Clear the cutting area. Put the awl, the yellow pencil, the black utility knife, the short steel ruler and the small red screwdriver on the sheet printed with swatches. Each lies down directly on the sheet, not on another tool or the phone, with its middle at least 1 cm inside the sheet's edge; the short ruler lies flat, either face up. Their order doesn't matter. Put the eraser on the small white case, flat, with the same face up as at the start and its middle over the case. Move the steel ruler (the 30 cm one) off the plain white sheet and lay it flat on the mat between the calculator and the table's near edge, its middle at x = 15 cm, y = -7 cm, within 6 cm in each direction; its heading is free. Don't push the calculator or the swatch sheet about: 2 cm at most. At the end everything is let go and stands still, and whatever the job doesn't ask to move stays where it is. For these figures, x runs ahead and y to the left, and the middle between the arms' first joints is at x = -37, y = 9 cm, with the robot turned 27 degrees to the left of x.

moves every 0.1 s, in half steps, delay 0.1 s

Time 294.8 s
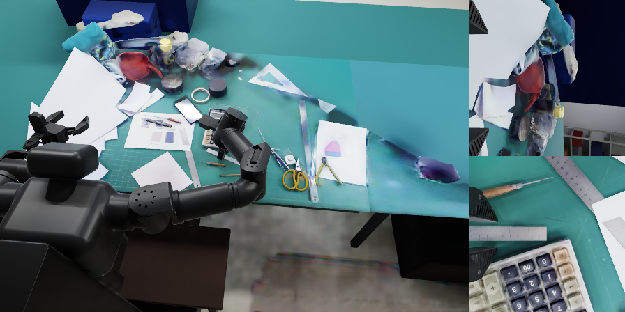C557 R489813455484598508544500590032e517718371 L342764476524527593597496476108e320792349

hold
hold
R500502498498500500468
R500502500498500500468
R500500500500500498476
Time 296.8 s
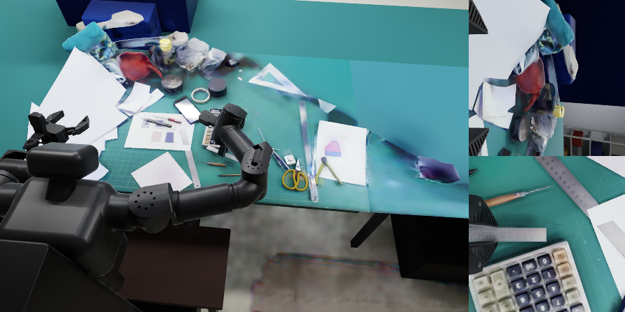C557 R489805454485599507544501590018e518716370 L342764476524527593597496476108e320792349

R495474507
R497486507
R497492507
R497492507
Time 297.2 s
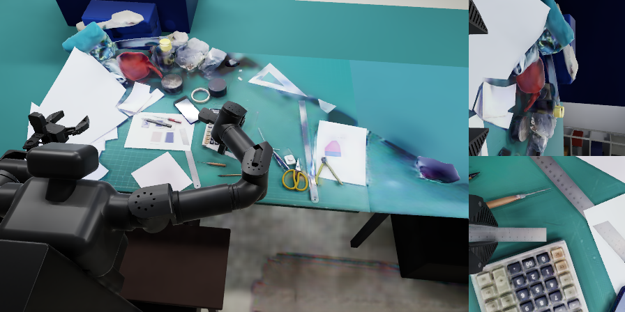C557 R489802454485599507544500590018e518715369 L342764476524527593597496476108e320792349

R497492505
R497492505
R497494505
R498496502
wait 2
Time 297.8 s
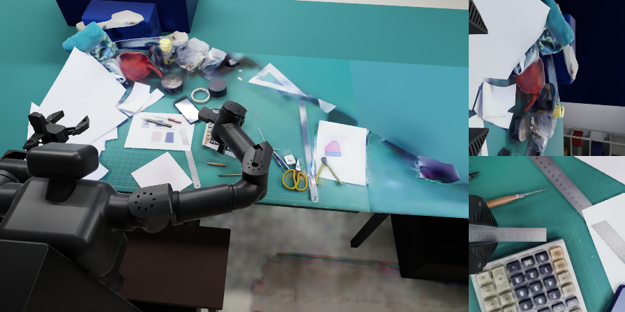C557 R489802455484598508544500590018e518715370 L342764476524527593597496476108e320792349

hold
R495500507e497500507
R486500523500498498490e491500526
R470502546500496498490e479500551
R451504564501496496490e465502574
R432504578501494496490e452504589
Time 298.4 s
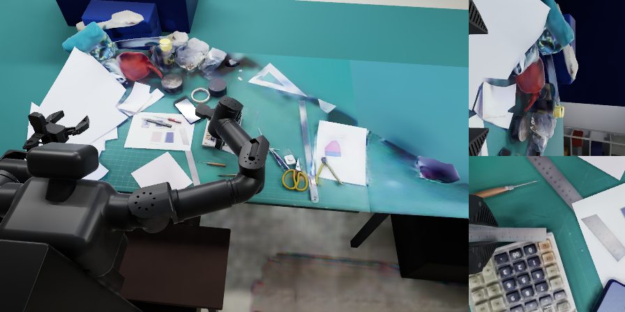C557 R485801461486599508542499591018e514715377 L342764476524527593597496476108e320792349

R407504587502492498490e436506600
R387506591502494498490e418508605
R368510586502494498490e404512604
R350512576500492500490e391514598
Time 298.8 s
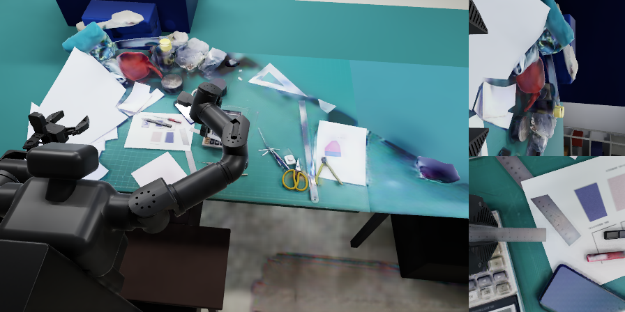C557 R465802479487599509538497592018e501716396 L342764476524527593597496476108e320792349

R338514560498492502490e384516585
R336512546498494502490e381518572
R341514529498494502490e385518557
R354514514499494504490e396516540
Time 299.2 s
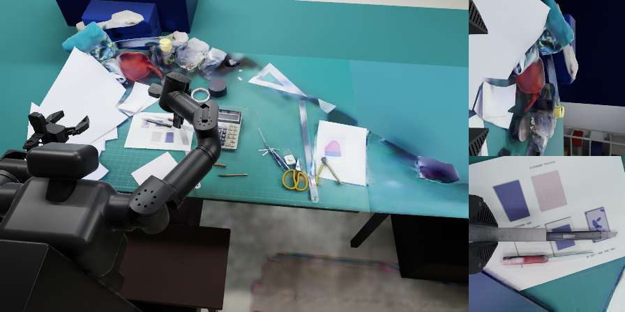C557 R430804491486599507533498594018e477719413 L342764476524527593597496476108e320792349

R378512503e412514527
R410510499496498503490e432510517
R442506497e457506510
R479504498e482504503
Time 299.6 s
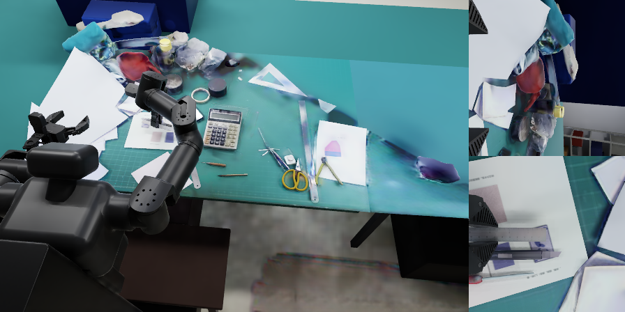C557 R411805491483598506531500595018e463721417 L342764476524527593597496476108e320792349

R498504498
R502504500
hold
hold
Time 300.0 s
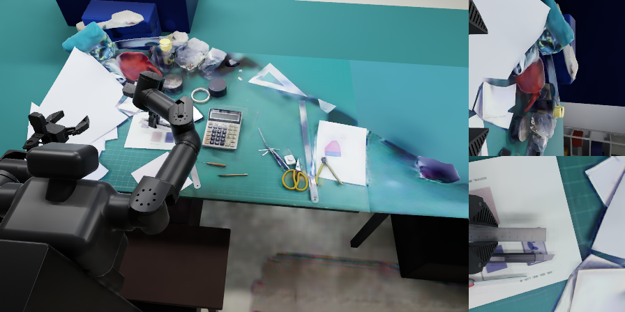C557 R410806491483598505531500595018e461721418 L342764476524527593597496476108e320792349

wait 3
R500514500e500508500
R500538500e496522499
R500546498e495526497
R500530498e498514498
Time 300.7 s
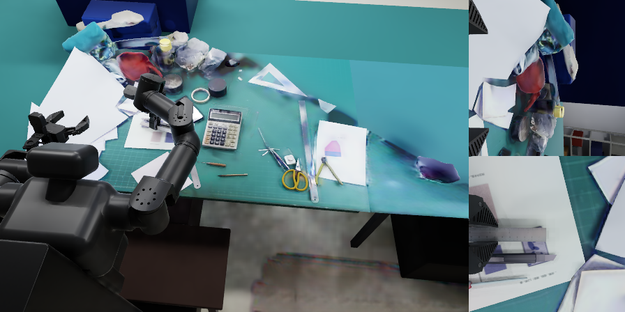C557 R410810491483598505531500595018e460723418 L342764476524527593597496476108e320792349

R500508500
hold
hold
hold
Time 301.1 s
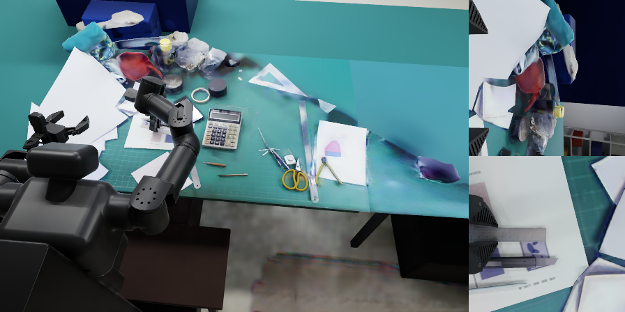C557 R409812491483598505531501595018e460725418 L342764476524527593597496476108e320792349

hold
R502500502502500500514
R502500502500500500513
R500500500500500500511
R500500500500500500505
hold
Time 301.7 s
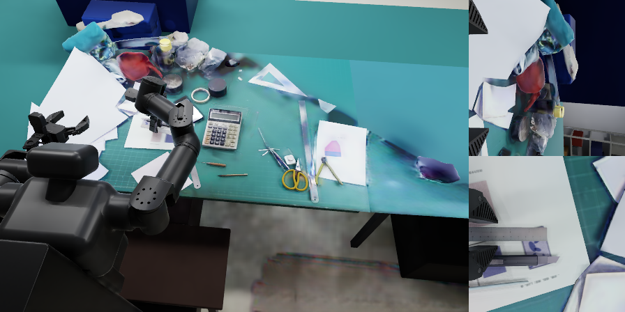C557 R410812491483598505531500595029e460725417 L342764476524527593597496476108e320792349

hold
hold
R500488500
R500476500
R500468500
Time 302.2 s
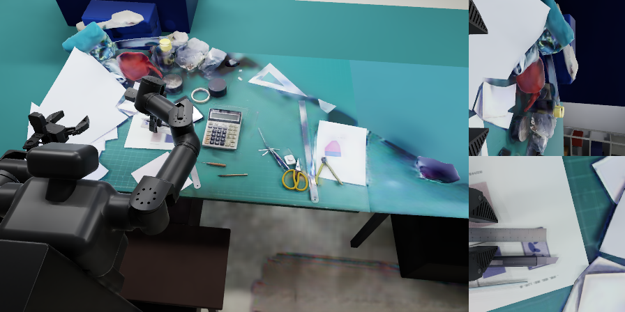C557 R410810491483598505531500595030e461724418 L342764476524527593597496476108e320792349

R500468500
R498478502
R498488502
hold
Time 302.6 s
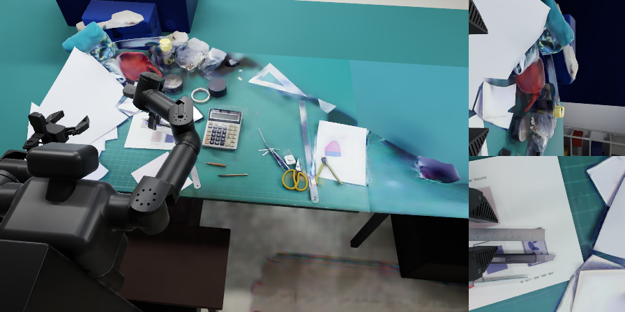C557 R410806491483598505531500595030e461722418 L342764476524527593597496476108e320792349

hold
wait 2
R506498501e506500499
R528496507502498500500e522498496
R560494515506496497500e543494490
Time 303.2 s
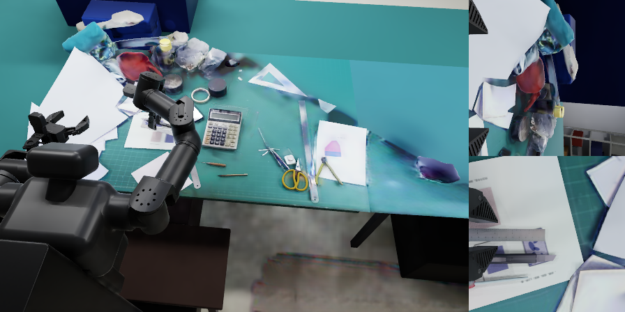C557 R411806491483598505530500595030e463721417 L342764476524527593597496476108e320792349

R591492517507496495500e564490484
R616490512507494495500e581488474
R637490504509492492500e595486463
R655490491506490491500e605484451
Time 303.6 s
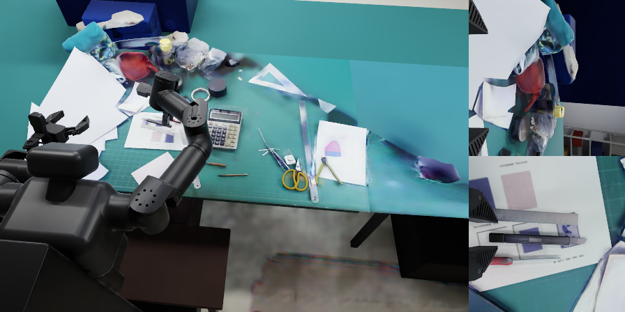C557 R433803494486598510525493597030e478719412 L342764476524527593597496476108e320792349

R661492469504490491500e608484438
R664494452502490491500e612484424
R662498430500488492500e607486410
R654502409497486493500e600488397
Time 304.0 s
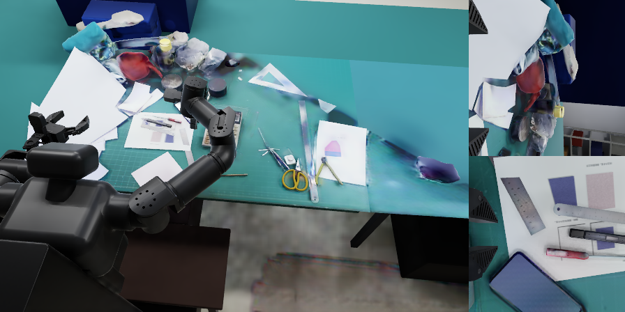C557 R460802487490599512517490598030e496716400 L342764476524527593597496476108e320792349

R640506392495486495500e590492387
R622508381493486495500e579496381
R603512370493486497500e566500377
R581514368492488500500e552502378
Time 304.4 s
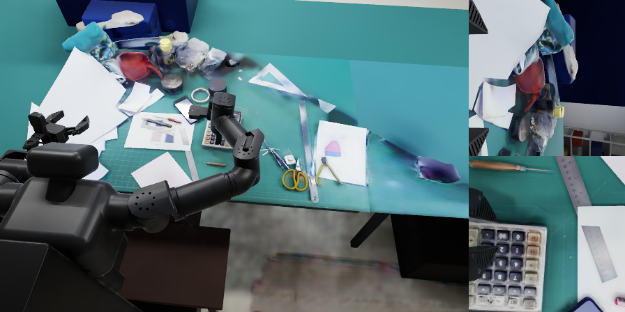C557 R487802466493599507506493600030e513715378 L342764476524527593597496476108e320792349

R561516372492490502500e537506385
R543514384494488501500e527508395
R531514396494490501500e517508407
R516510415494492503500e508506427
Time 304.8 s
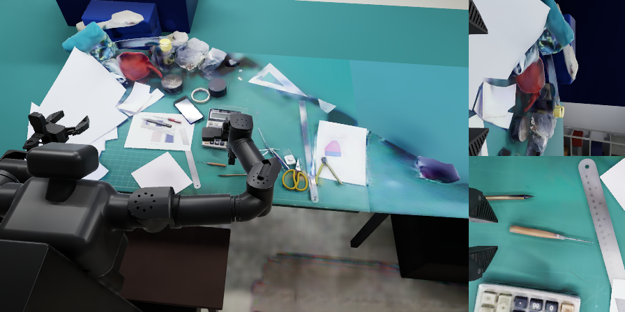C557 R499805439492600502497498600030e521716355 L342764476524527593597496476108e320792349

R508508437496494503500e504506446
R505506462e502506467
R501504484e501504485
hold
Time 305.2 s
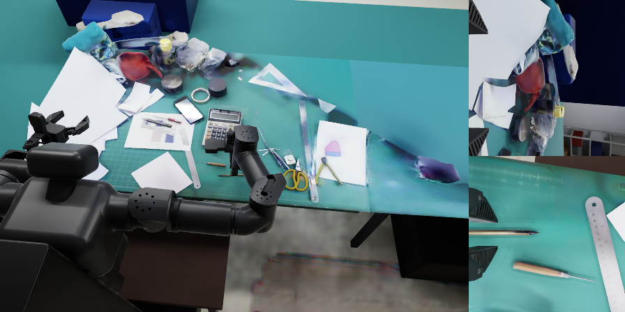C557 R500806430491600500494500600030e522717346 L342764476524527593597496476108e320792349

hold
hold
hold
R502506498498500500492
R502512498498500500492
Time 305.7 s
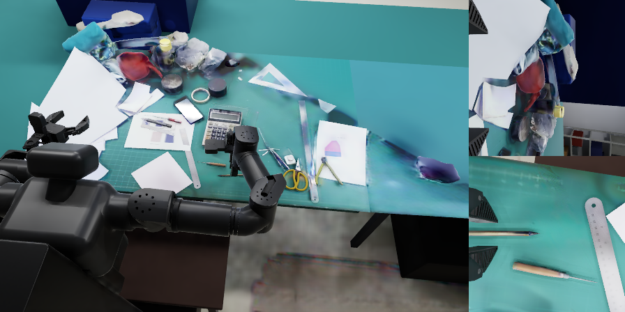C557 R500806430491600500494500600029e522717346 L342764476524527593597496476108e320792349

R500514500500500500494
R498514500
R500512500
R500512500
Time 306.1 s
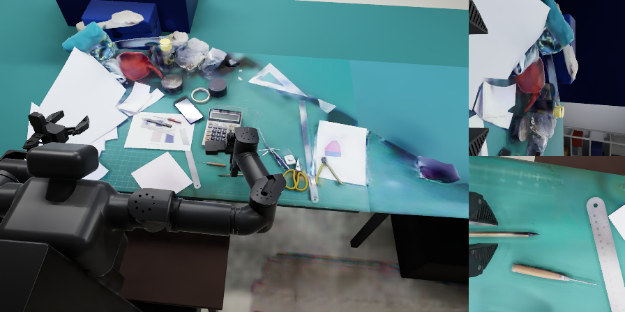C557 R500808430491600500494500600023e522717347 L342764476524527593597496476108e320792349

R500510502
R500510502
R500508502
R500508500
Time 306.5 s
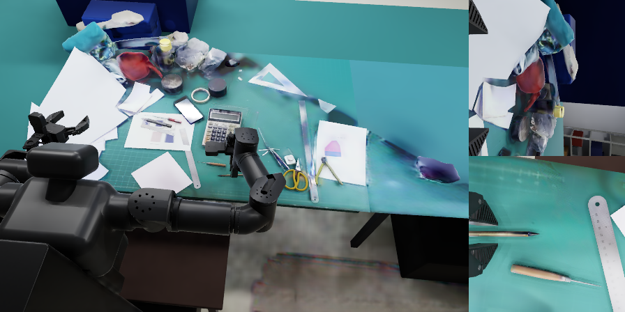C557 R500810430491600500494500600023e522717347 L342764476524527593597496476108e320792349

R500508500
R500508500
R500506502
R500506502
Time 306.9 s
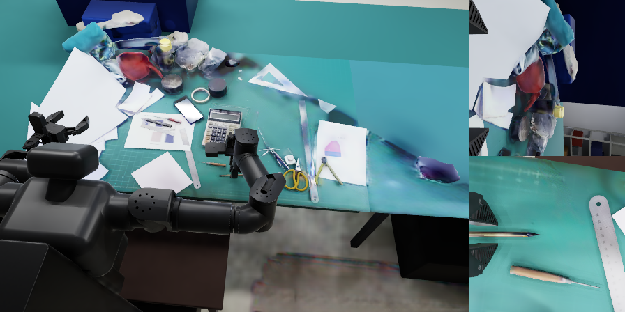C557 R500811430491600499494500600023e522718347 L342764476524527593597496476108e320792349

R500508502
R500508500
R500506500
R500506500
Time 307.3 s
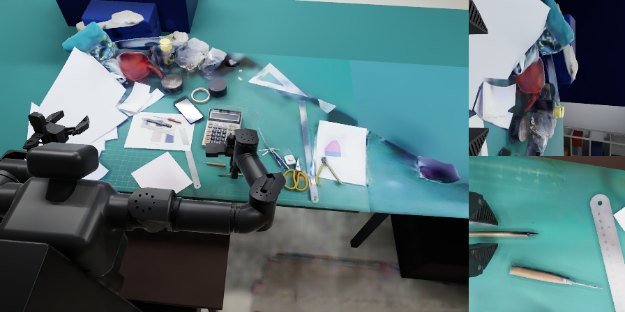C557 R500812430491600499494500600023e522718348 L342764476524527593597496476108e320792349

R500508502
R500508502
R500506500
hold
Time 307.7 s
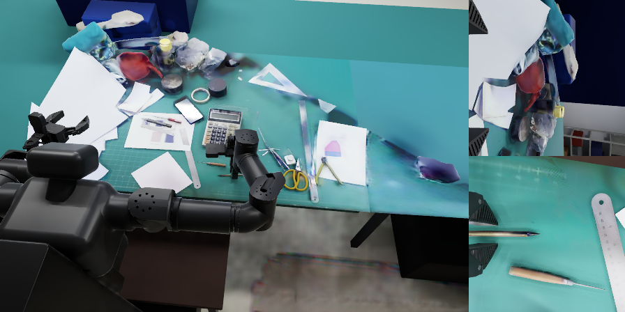C557 R500813430491600500494500600023e522718348 L342764476524527593597496476108e320792349

hold
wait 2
R500502500500500500477
R500502500500500500477
R500502500500500500484
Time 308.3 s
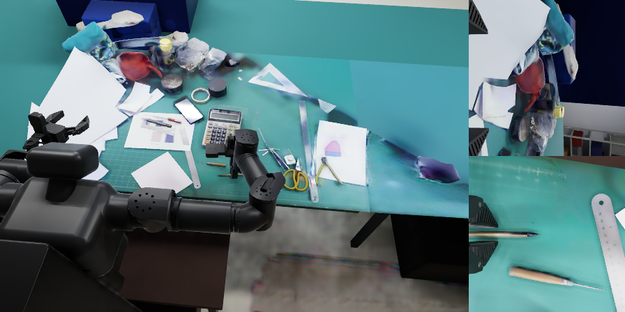C557 R500813430491600499494500600012e522718348 L342764476524527593597496476108e320792349

R500502500500500500494
R500502500500500500494
R500502500500500500494
R500490500
R500478500
R500468502
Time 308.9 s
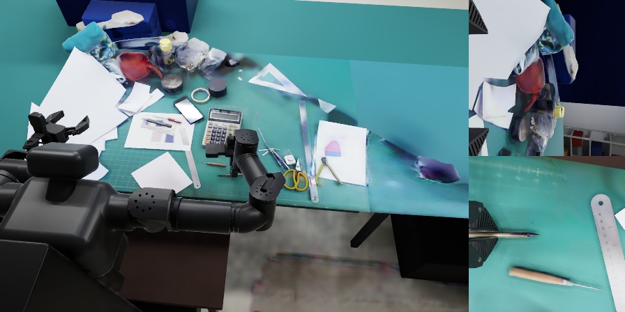C557 R500813430491600499494500600007e522718348 L342764476524527593597496476108e320792349

R501464506
R501464504
R501464504
R501476506
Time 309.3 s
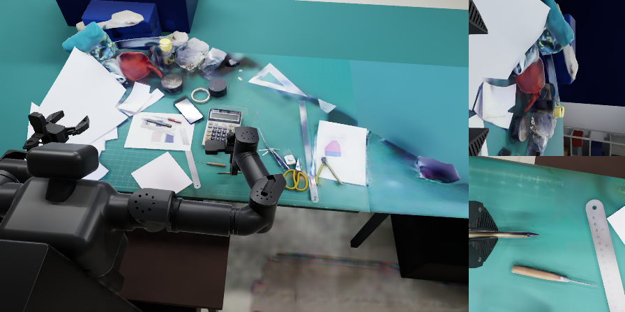C557 R500807430491600499494501600007e522717346 L342764476524527593597496476108e320792349

R501488506
R502496502
R500496502
R500496502
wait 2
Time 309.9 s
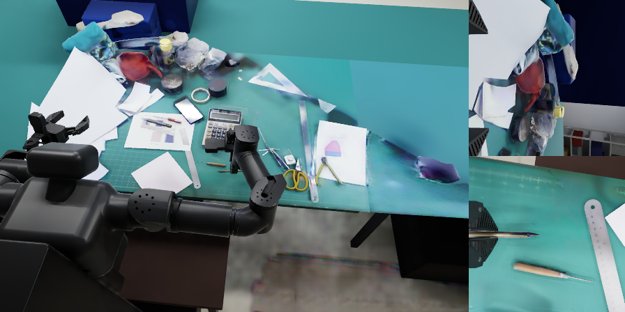C557 R500805430491600499494500600007e522717346 L342764476524527593597496476108e320792349

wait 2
R497500507e499500506
R489498527500504502494e499496525
R474496554503508504494e497494549
R459494581505510505494e492492573
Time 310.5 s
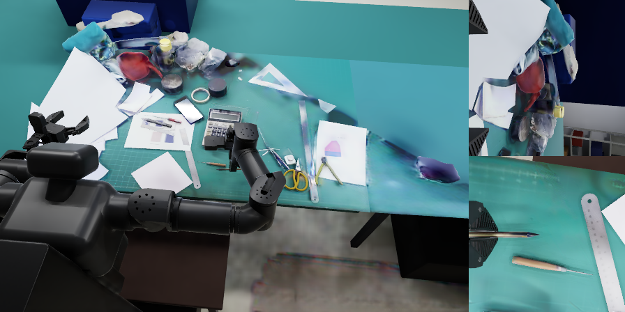C557 R498804436490599501497499600007e521716352 L342764476524527593597496476108e320792349

R442494599507510507494e485490592
R426492614507512507494e474486609
R411492619505516505494e461486624
R395494620503516504494e446488631
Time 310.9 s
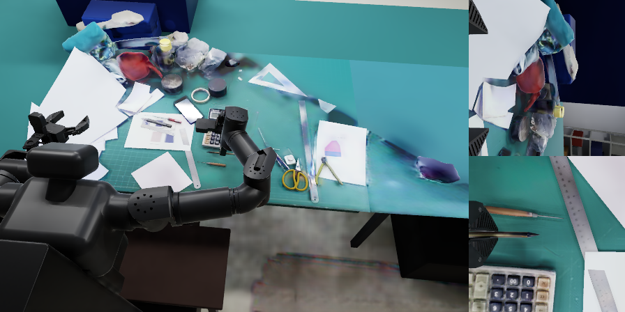C557 R486802454485599506507495600007e518714368 L342764476524527593597496476108e320792349

R380496615503516504494e430488632
R367498601500516502494e416488626
R359500582500514498494e403490619
R352504565498512498494e394492606
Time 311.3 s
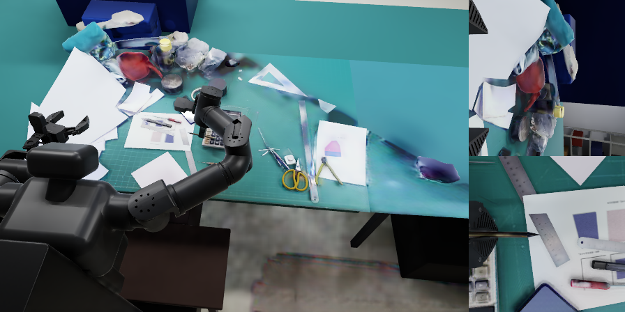C557 R458801478484598509521495598007e501712395 L342764476524527593597496476108e320792349

R353508540495512497494e387494591
R362508522495510495494e388496576
R371508505495506493494e393498559
R387510493495506493494e401500546
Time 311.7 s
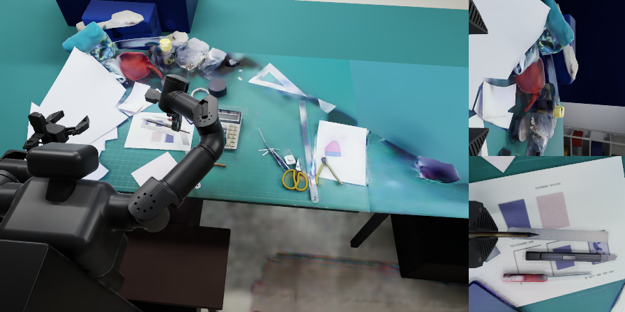C557 R430803483488599506529498596007e481710411 L342764476524527593597496476108e320792349

R406508486495504493494e417500532
R432506485495502495494e439500522
R459504489e463500511
R487504498e487502505
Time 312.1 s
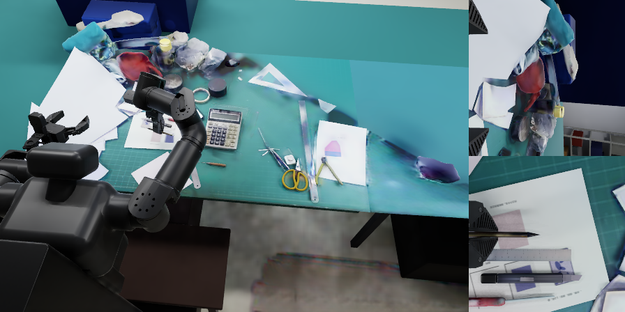C557 R416804480491600503530500595007e468710416 L342764476524527593597496476108e320792349

hold
hold
hold
hold
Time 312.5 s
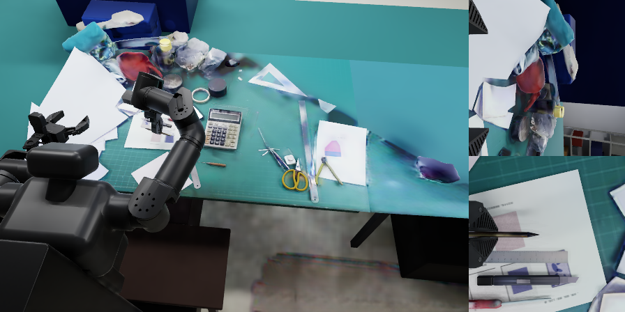C557 R415804480491600503531500595007e466711417 L342764476524527593597496476108e320792349

R500518500e494510501
R500550500e493530503
R500562498e491536504
R503542493e492522502
R502512498
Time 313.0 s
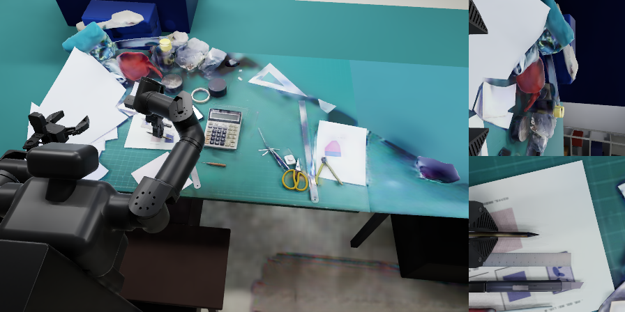C557 R415813480491600503531500595007e466714417 L342764476524527593597496476108e320792349

hold
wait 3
R500500502500500498518
R500500502500500500518
R500500500500500500516
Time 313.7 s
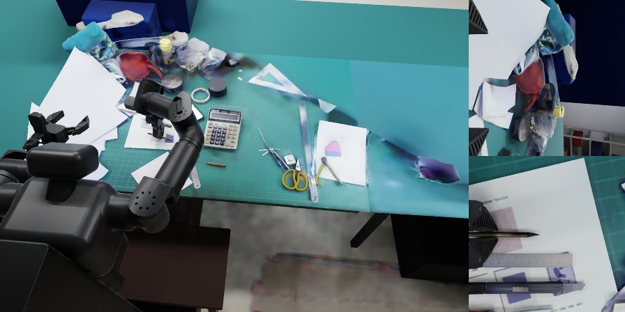C557 R415813480491600503531500595013e465715417 L342764476524527593597496476108e320792349

R502500498500500500507
hold
hold
hold
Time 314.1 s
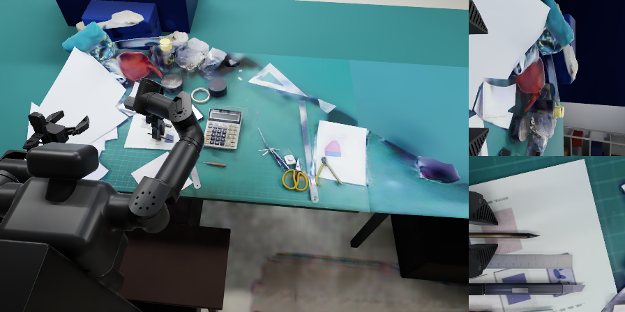C557 R415813480491600503531500595024e465714417 L342764476524527593597496476108e320792349

hold
R500488502
R500476500
R498468500
R498476500
R498488500
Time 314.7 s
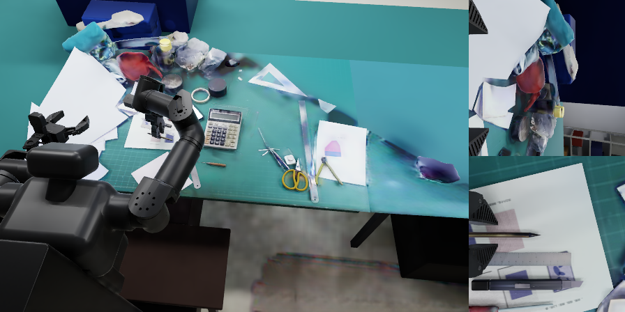C557 R415809480492600503531500595024e466713417 L342764476524527593597496476108e320792349

hold
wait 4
R511498502e506498499
R544494508504500497500e527492493
R592490515507498493500e555484481
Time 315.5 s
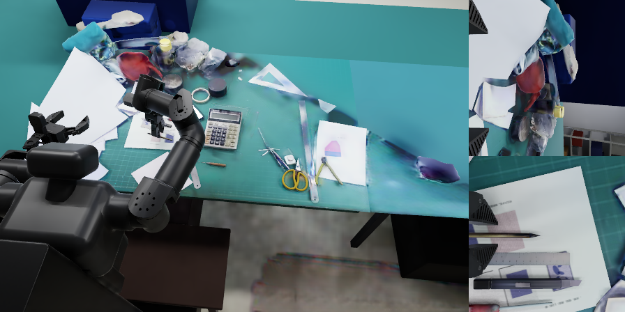C557 R417807480491600503530500595024e468711416 L342764476524527593597496476108e320792349

R632488511506498491500e579480468
R658486496504496491500e599476452
R673486477504496491500e612476436
R674490452502496491500e617478419
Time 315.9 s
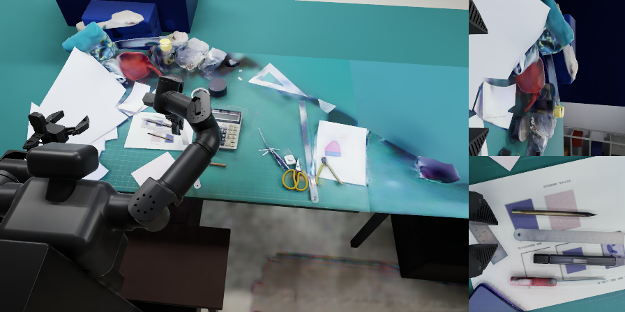C557 R443804481497600507527494596024e484708409 L342764476524527593597496476108e320792349

R661496426497494496500e614486405
R639504406496492499500e606494394
R612512395494492503500e593504389
R577516390493490507500e577512390
